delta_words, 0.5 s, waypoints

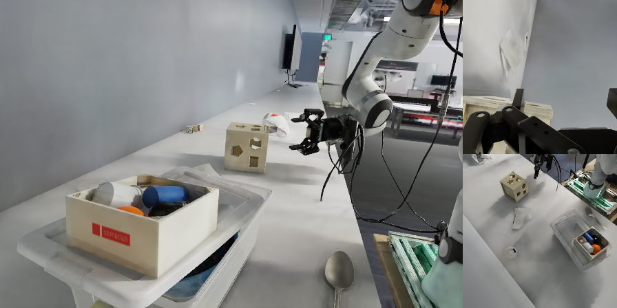R 204 194 892, -93 13 -34, -8 -99 -15, 88. Camera 341, 2 29 96, 100 -7 0

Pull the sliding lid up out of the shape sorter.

R right 4 down 26 away 40 tipnear 7 cw 20 tipleft 4 open 1
